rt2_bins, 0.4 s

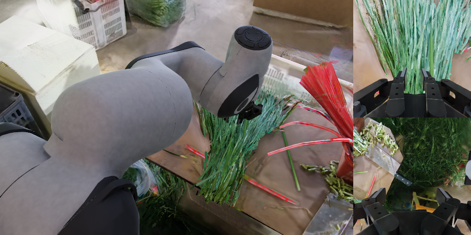R 332 -297 310, 2 -1 -100, -100 -2 -2, 85. L 709 -81 107, 22 -2 -98, -13 -99 0, 24. Camera 153 3 764, 63 9 -77, 13 -99 0

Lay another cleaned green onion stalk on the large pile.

0 128 128 128 128 128 128 0 146 167 133 128 124 122 183
